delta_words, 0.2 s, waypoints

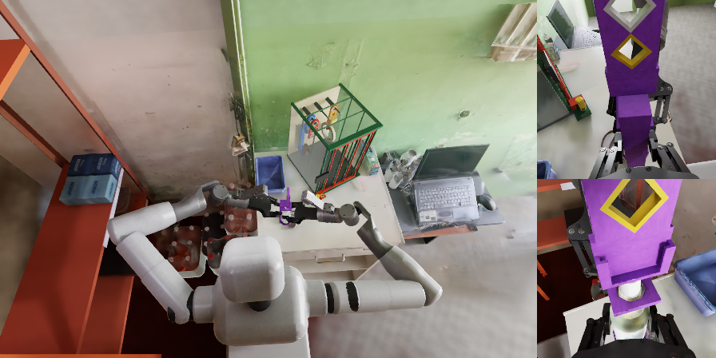R 61 1065 495, -87 41 26, 27 -2 96, 40. L 31 1040 496, 91 42 -2, -2 1 -100, 30. Camera 1241, -1 85 52, 100 1 0

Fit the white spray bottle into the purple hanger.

R left 1 down 3 tipaway 0 close 40 L right 0 close 30
